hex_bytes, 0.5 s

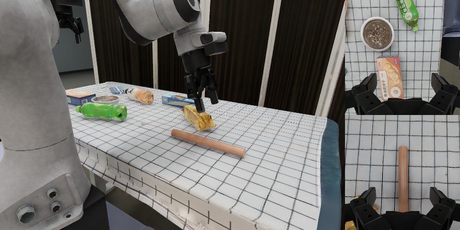R 103 180 565, 28 94 -18, -56 1 -83, 85. L -438 15 916, 2 100 -2, -60 0 -80, 85. Camera 310, 0 35 94, 100 0 0

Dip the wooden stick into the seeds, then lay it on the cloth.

7FE7FE7F4800800800002800800800800800800002
